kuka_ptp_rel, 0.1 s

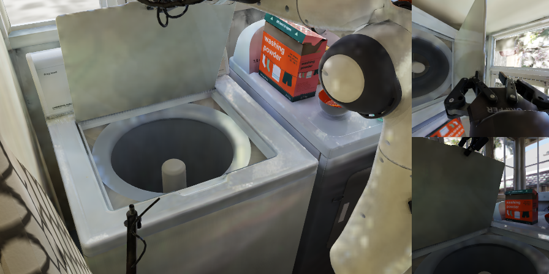R joints 12 5 1 -94 15 150 83, 744 185 421, 73 32 -60, 63 2 77, 63. Camera -266 490 774, 71 -33 -62, -42 -91 0

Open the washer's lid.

PTP_REL {A1 0.01, A2 1.72, A3 -0.11, A4 2.28, A5 -0.38, A6 0.16, A7 0.30}
GRIP(62.7)
